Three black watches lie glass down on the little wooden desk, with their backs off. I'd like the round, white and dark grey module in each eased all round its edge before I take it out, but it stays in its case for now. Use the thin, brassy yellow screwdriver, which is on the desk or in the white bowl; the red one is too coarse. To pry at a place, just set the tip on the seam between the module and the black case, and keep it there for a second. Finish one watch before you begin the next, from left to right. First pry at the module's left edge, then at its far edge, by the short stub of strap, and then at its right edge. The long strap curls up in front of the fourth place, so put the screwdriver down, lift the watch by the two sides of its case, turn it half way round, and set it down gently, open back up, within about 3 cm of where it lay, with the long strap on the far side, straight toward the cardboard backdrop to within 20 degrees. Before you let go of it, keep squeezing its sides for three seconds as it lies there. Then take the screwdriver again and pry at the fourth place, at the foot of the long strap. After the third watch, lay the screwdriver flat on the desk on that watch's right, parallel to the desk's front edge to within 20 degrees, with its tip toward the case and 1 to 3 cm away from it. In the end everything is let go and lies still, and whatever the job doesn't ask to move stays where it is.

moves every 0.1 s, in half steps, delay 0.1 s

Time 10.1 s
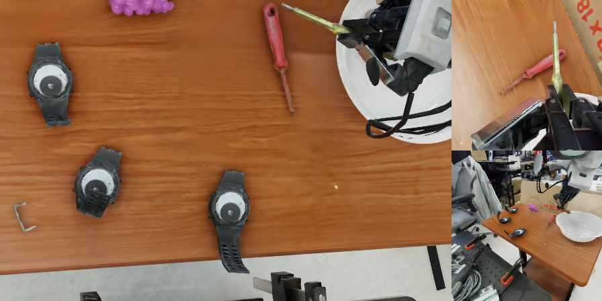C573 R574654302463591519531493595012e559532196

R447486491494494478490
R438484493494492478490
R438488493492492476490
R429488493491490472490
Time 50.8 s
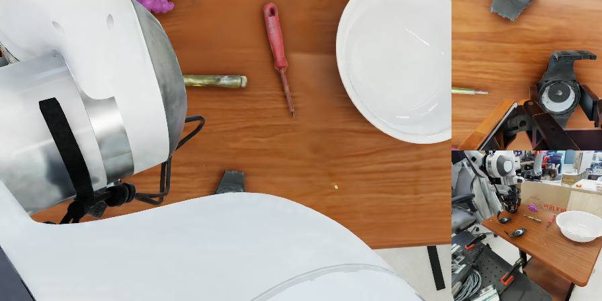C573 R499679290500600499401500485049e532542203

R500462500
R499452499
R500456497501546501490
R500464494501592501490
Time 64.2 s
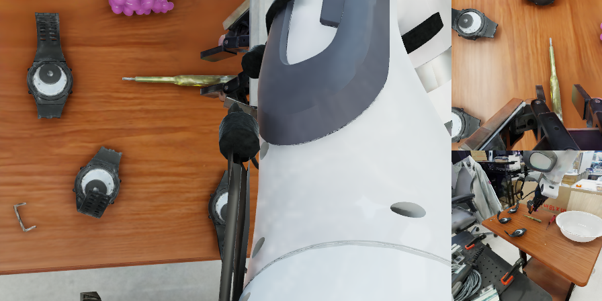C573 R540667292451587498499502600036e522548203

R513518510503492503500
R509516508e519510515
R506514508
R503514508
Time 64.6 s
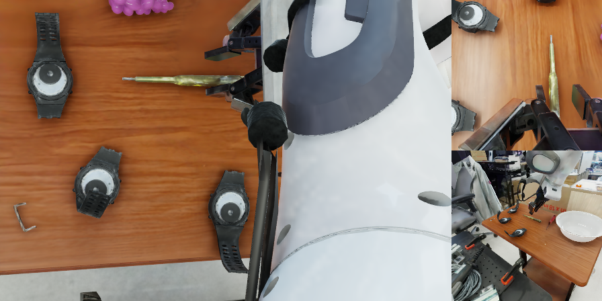C573 R541667292449586498496499600036e524548204

R506510508
R507510507
R509510505
R509510503
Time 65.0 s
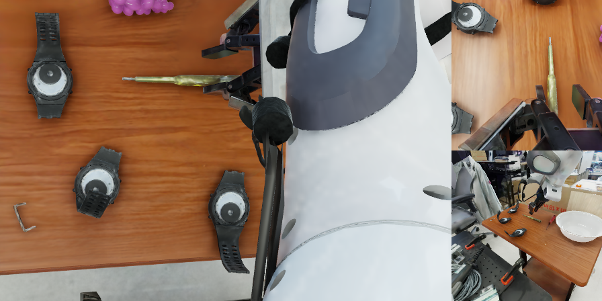C573 R540668293448586498495499600036e525549205

R509508503
R506506500
R503504500
hold
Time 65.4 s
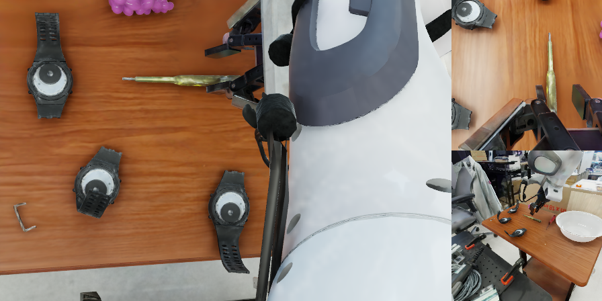C573 R541669294449586498494499600036e525549205

hold
hold
hold
hold
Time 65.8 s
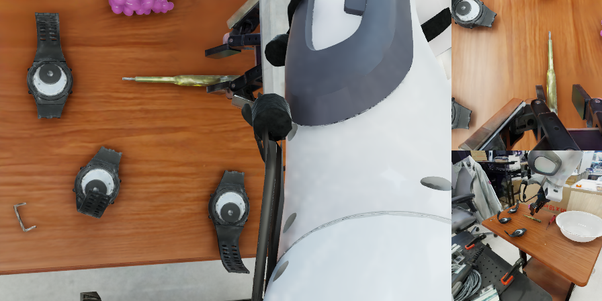C573 R541669294450587498495500600036e525549205

hold
R494514497
R490524499499502499500
R489534497
R487534499
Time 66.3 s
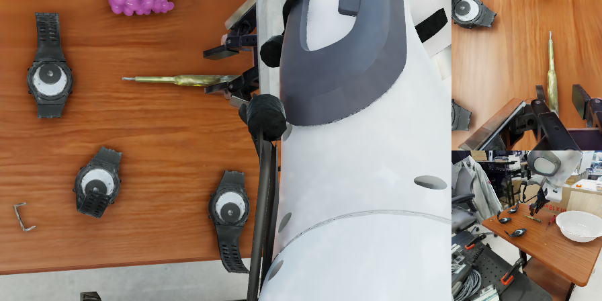C573 R541670293450587497495501600036e525550206

R490526502
R492520506
R492516509
R492518509504504504500
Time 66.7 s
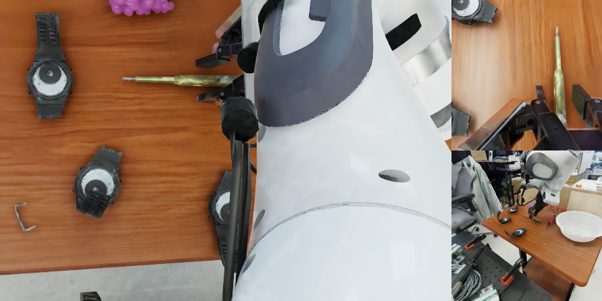C573 R540675292452587495495502600036e524552206

R490520510503504506500
R492520509503502506500
R495514509
R496508510504502504500
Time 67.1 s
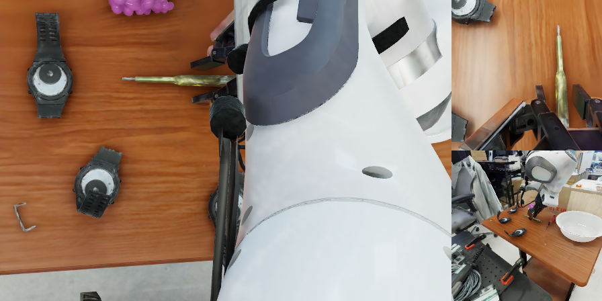C573 R539677292452587495495503600036e523553207

R497502511504502504500
R497500511506502506500
R496498510506502506500
R496500510506502506500
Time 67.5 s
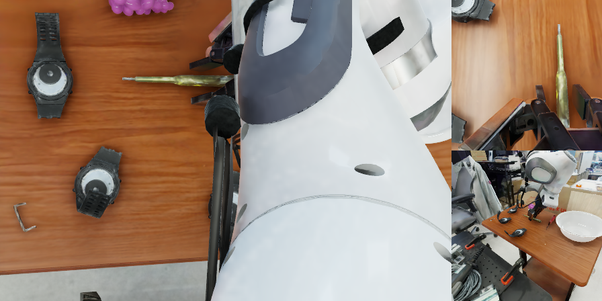C573 R539678292452587495495503600036e523554207

R499500507
R499502504
hold
hold
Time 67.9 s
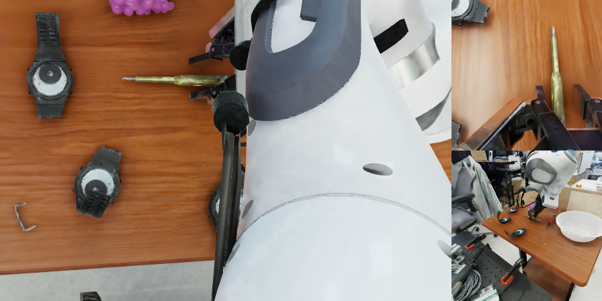C573 R539678293450587497497501600036e524554208

hold
hold
hold
hold
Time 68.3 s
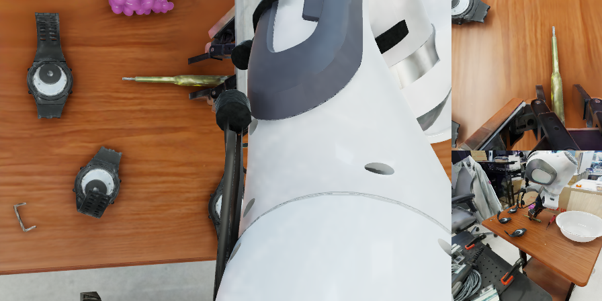C573 R539678293450586498496500600036e524554208

hold
hold
R499502501
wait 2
R500502500499500499464
R500502500499500499464
R500502500499500499467
R500502500500500500476
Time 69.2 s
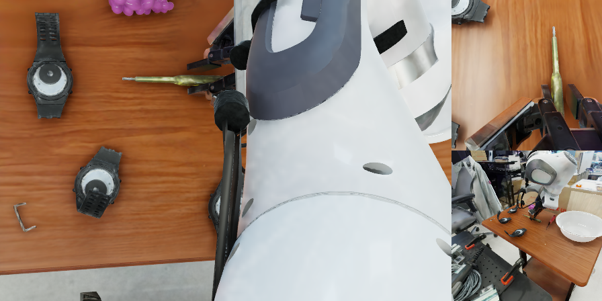C573 R538678293450586498496500600019e524554208

R500500500500500500486
R500500500500500500489
R496480502500500492489
R493458502501500484489
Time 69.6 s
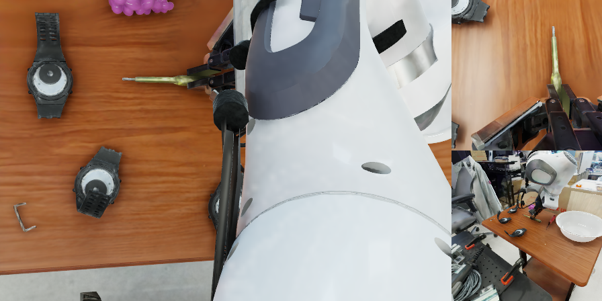C573 R538678294450587498496500600012e523554207

R479440502501500470490
R466426495499500460490
R450424491499502452490
R446428484499502449490
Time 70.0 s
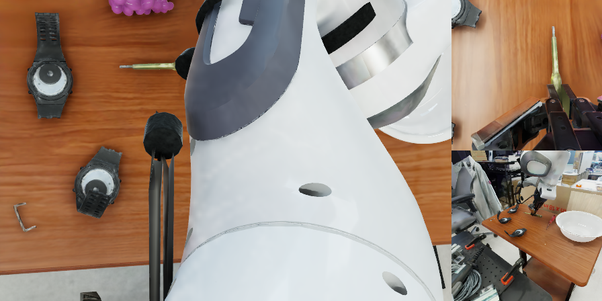C573 R536672297462593499494499600012e517552203

R447438480499504449490
R451446479500504450490e429476424
R458452480500504450490e433490431
R464458482500504450490
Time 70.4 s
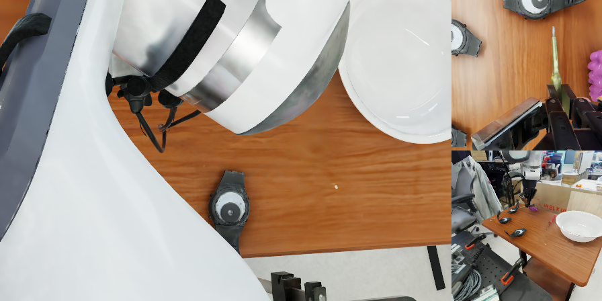C573 R525663297487599500493499600012e505549193

R481470485500506462490
R487478490501506465490
R496484496501504467490
R497486500501504467490
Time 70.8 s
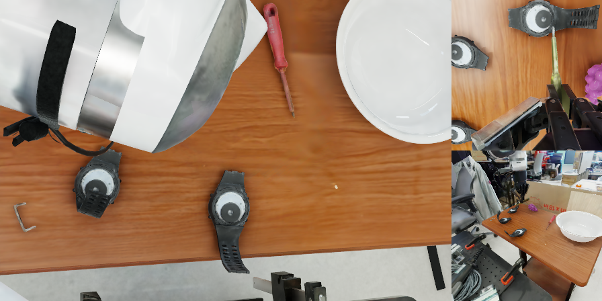C573 R517659296504600501493500600012e497550185

R496486502501504470490
R500488500499504477490
R503492497498504482490
R504494496497504483490
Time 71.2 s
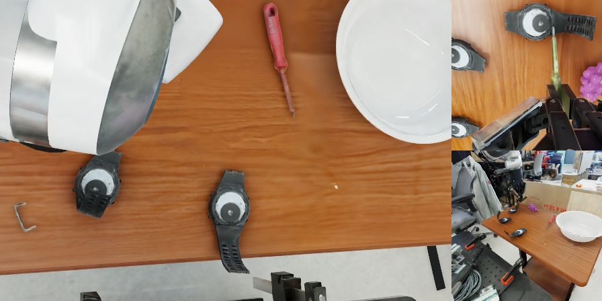C573 R514659297515599502492499600012e493554183

R504494496497506486490
R501494493497506486490
R498494493497504486490
R503492491495504487490
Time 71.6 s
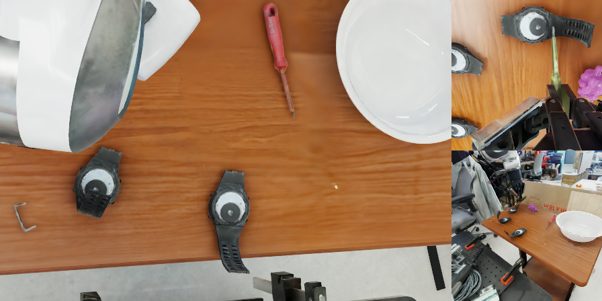C573 R512660297519598503492498600012e491556182

R507490490496504490490
R512488490497504492490
R515488490496506493490
R515486490496506493490
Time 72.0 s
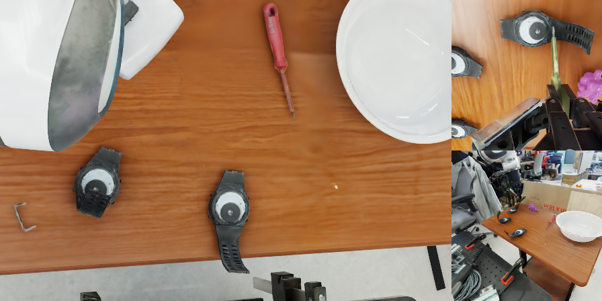C573 R511660298521598503492499600012e490558182

R514486488496506493490
R510488493497504494490
R506494494
R501498496
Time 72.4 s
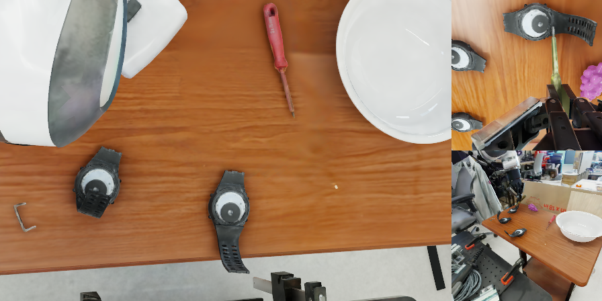C573 R513658297524597501494500600012e490558182

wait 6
R500502497
R500504497
R500504497
R500506497
R500508497
R498508496
R498508496
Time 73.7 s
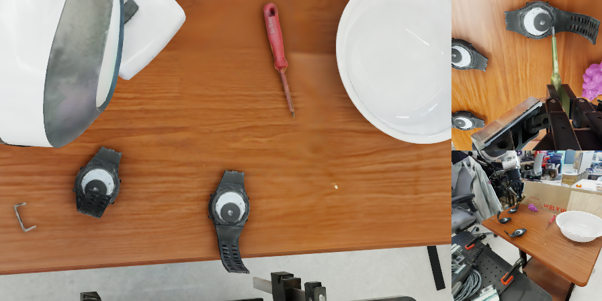C573 R513659296525597501495501600012e489558182

R498508496
R498508496
R497508497
R497510497
R497510497
R499508499
R500508500
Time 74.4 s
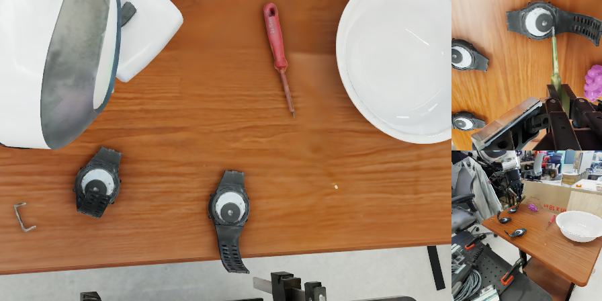C573 R513660296526597500494501600012e489558182

R499508501
R499508501
R497506503
R499506504
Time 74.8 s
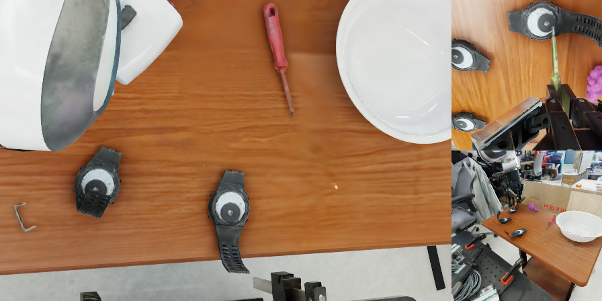C573 R513660295526597500495502600012e489559182

R497504506
R497506506
R499506504
R500504503
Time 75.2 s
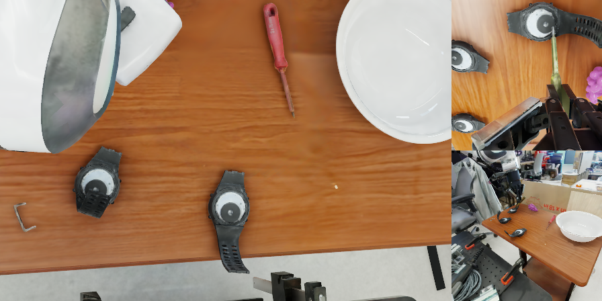C573 R513661295525597500495501600012e489559182

R500504503
R500504503
R500504503
R503506503
R503506503
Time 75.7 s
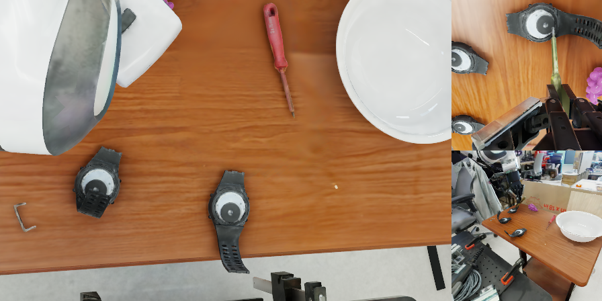C573 R513661295525597501495501600012e489559182

R503506503
R504506501
R504508501
R504508501
R504508501
R503508500
R503508500
R503506500
R503506500
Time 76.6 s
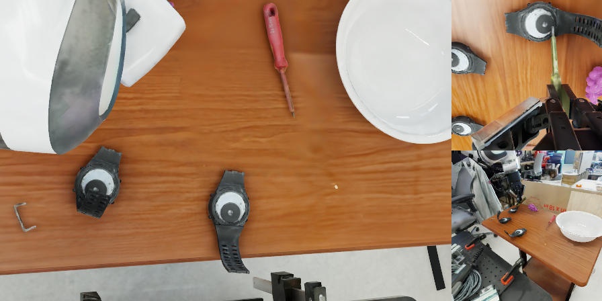C573 R513662296524597501495500600012e489559182

R501506499
R501504499
hold
hold
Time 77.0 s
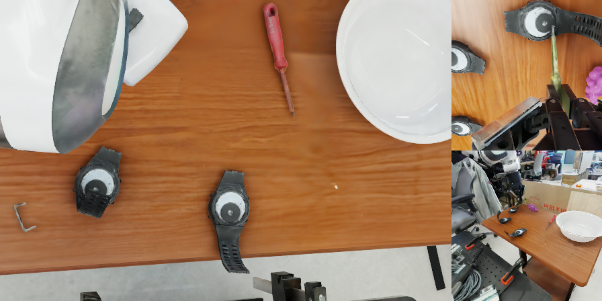C573 R514662296525597501495500600012e489559182

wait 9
R497490497
R497482494
R510468490
R524454487
R537452458494504503490
R545450435490508507490
R539454427489508509490
R530462413488510510490
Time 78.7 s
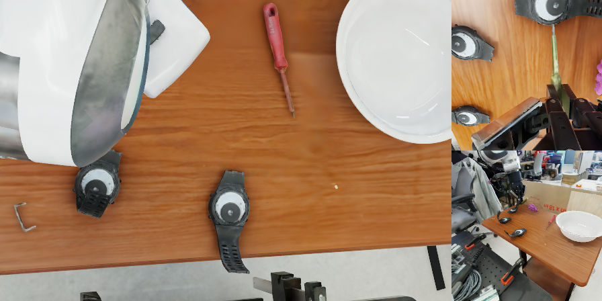C573 R519660292526597499496502600012e489557180

R525470405486510512490
R520474406486510512490e526428461
R515480412486510509490e526434467
R511482422486508509490
